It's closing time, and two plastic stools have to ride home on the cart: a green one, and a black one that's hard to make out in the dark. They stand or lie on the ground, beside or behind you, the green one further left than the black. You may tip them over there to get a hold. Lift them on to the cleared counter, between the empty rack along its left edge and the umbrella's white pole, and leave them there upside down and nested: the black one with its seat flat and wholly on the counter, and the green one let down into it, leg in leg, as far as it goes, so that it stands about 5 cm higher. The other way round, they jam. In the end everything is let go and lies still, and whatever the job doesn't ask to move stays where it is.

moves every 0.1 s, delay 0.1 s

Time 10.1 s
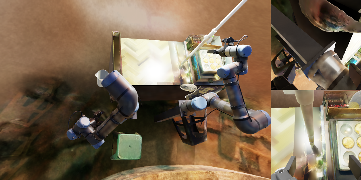C570 R714748414496587549600501505087 L505837288565556551500433574088

L523529417502480500500
L535533416502479500500
L547537418502478500500
L559539424503478501500
L568540433502479501500
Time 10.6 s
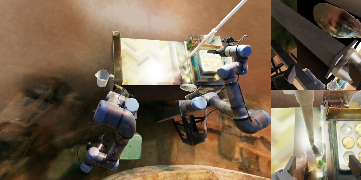C570 R714748414496587549600501505087 L518851250545554571477430568088

L575541443502479501500
L578541454502480501500
L579540466502481501500
L574537477502484501500
L566533486502486501500
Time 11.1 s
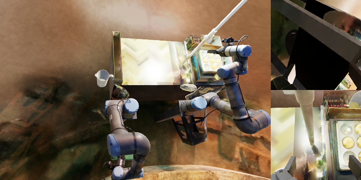C570 R714748414496587549600501505087 L551869227519553583458428555088

L555528493501488501500
L541521498501491501500
L526513499500495501500
L511506500
L503502500
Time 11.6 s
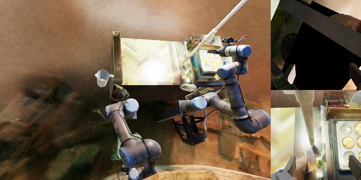C570 R714748414496587549600501505087 L572879223505552586451426547088

hold
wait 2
L503506498500498500500
L512521491498493501500
L527542481496485502500
L543565474493477504500
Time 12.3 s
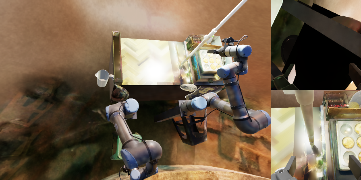C570 R714748414496587549600501505087 L575884221500553585450427546088

L559584471490471505500
L572601475487467505500
L582613482486464504500
L587621494485463503500
L588623506484463502500
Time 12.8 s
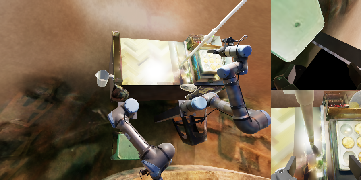C570 R714748414496587549600501505087 L605926210459565564436430530088

L584621517484464501500
L576613526484466500500
L563600531486470499500
L549582532488475498500
L534562526491481498500
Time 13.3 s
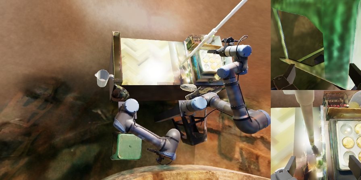C570 R714748414496587549600501505087 L640977218436575517425434510088

L520538518494488498500
L508517508498495499500
L502504502
hold
hold
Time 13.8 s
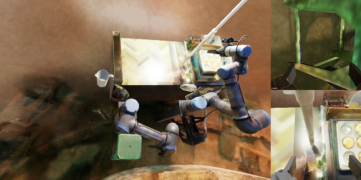C570 R714748414496587549600501505087 L647990224436577503423436503088

hold
L495505499
L491509498
L489512498
L490512498
L494508498
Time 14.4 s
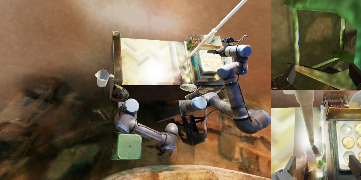C570 R714748414496587549600501505087 L644993223436577503423436503088

L493508498
L492508498
L488511498
L489510497
L489510497
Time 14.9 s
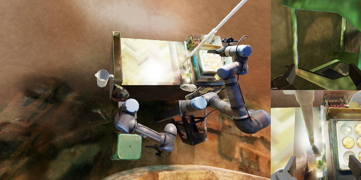C570 R714748414496587549600501505087 L640997223436577503423436503088

L489511497
L488511498
L492508498
L491507498
L489507498
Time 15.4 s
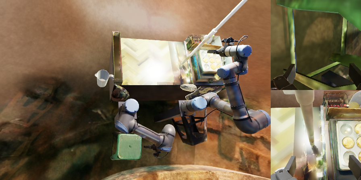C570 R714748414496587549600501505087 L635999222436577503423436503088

L489507498
L488506499
L487505500
L488504500
L488502500
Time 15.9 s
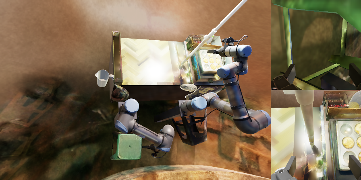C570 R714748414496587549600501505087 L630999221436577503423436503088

L486502500
L487501500
L490497500
L490494500
L491493499
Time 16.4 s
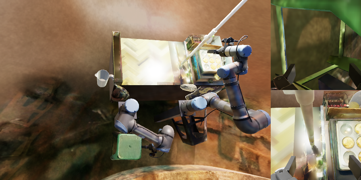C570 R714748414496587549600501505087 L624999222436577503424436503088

L493492498
L492490499
L493491499
L493490499
L492490498
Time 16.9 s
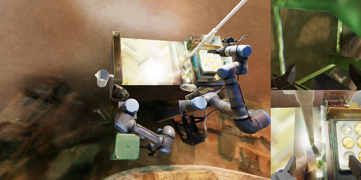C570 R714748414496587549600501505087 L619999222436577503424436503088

L491489499
L492490498
L491489499
L490488499
L491488499
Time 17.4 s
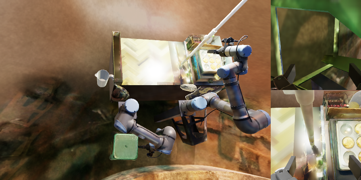C570 R714748414496587549600501505087 L614998223436577503424436503088

L491489499499500499500
L490489498
L489489499499500498500
L489488499500500497500
L489488499500500497500
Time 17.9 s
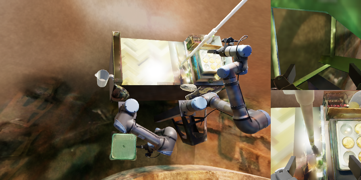C570 R714748414496587549600501505087 L609993223437578503423437504088

L492490499
L492491499500500498500
L491491499
L488489499500500497500
L488489499
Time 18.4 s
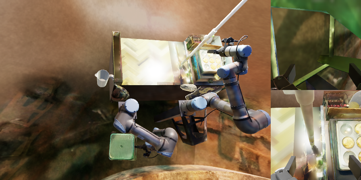C570 R714748414496587549600501505087 L604989223439580503421439503088

L488489499499500497500
L489490499
L489490499500500497500
L491492499
L491492499
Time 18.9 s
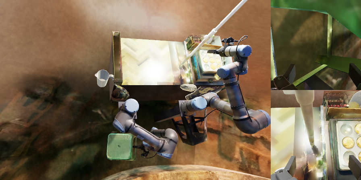C570 R714748414496587549600501505087 L598985223442582503418442504088

L490492499499500498500
L487491499
L487491499499500497500
L488491498
L488491498500500497500
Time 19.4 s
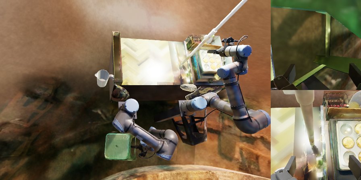C570 R714748414496587549600501505087 L592982224445583502417445504088

L488491499
L490492499
L490493499500500498500
L489493498
L486492499500500497500
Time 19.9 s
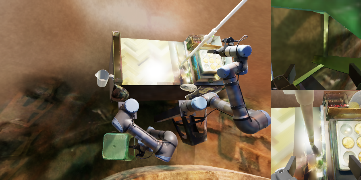C570 R714748414496587549600501505087 L586979224447585503415447504088

L487492499
L487493499499500497500
L487493499
L486493499499500497500
L489494499
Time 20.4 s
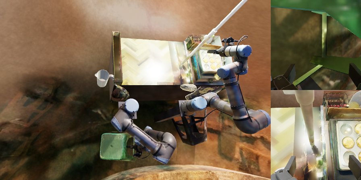C570 R714748414496587549600501505087 L579976224450587502414450504088

L490494499500500498500
L489494499500500498500
L486494499
L486494499500500497500
L486494499
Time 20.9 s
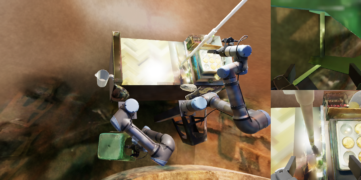C570 R714748414496587549600501505087 L573974225453588502412453504088

L485494499500500497500
L486494499
L489495499499500498500
L488496499499500498500
L487496499
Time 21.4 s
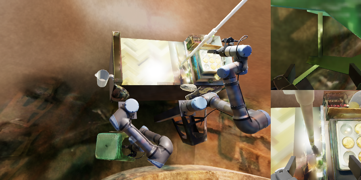C570 R714748414496587549600501505087 L567972225456590502411456504088

L483496500500500498500
L484497501
L484497501500500498500
L484497501500500498500
L483496500500500497500
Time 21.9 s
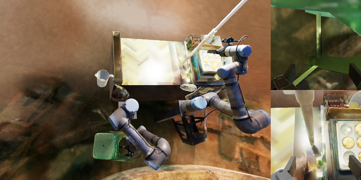C570 R714748414496587549600501505087 L560970225458591501409458505088

L487497500
L487498501
L486499501500500499500
L483499501
L483498500500500498500
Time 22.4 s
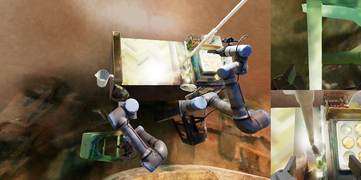C570 R714748414496587549600501505087 L553969225461592501408461505088

L484498500
L483498500500500498500
L484499501
L486499501
L487499501500500499500
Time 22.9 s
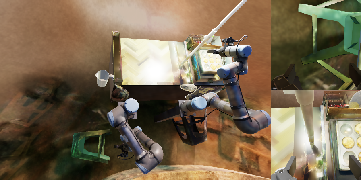C570 R714748414496587549600501505087 L546969225463593501407463505088

L486499501
L483499501
L483500501500500499500
L483500500
L484500500500500498500
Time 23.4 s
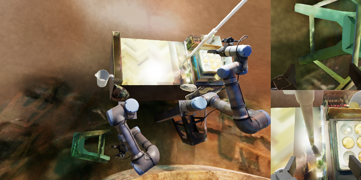C570 R714748414496587549600501505087 L539969226464593501407464505088

L484499500
L487499501
L487499501
L486499501500500499500
L483499500
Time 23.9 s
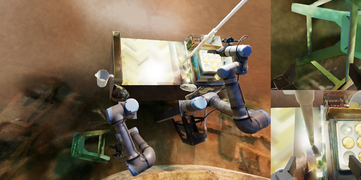C570 R714748414496587549600501505087 L533968226466594501406466505088

L483500500
L483500501500500499500
L484500500
L484499500
L487500500500500499500
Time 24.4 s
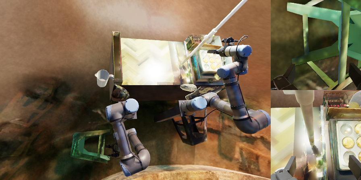C570 R714748414496587549600501505087 L525968227468595501406468505088

L487500500
L487500499
L484500500500500499500
L483500499
L484500499
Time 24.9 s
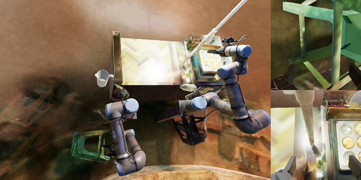C570 R714748414496587549600501505087 L518968227469595502405469505088

L484500499499500499500
L485499499
L487499499
L489500499
L489500498500500499500
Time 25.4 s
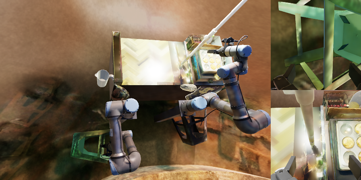C570 R714748414496587549600501505087 L512968228470595501405470505088

L489500498
L490500498
L492500498
L493499498
L493499498
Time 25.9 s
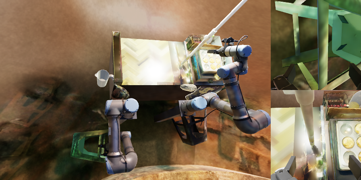C570 R714748414496587549600501505087 L507969228471596502405471505088

L493499497499500499500
L494499497
L495499497
L496499497
L496499497
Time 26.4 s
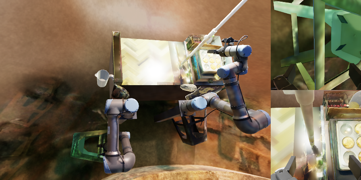C570 R714748414496587549600501505087 L504969228471596501404471505088

L496499497
L496499497
L497499497
L498499498
L497499498
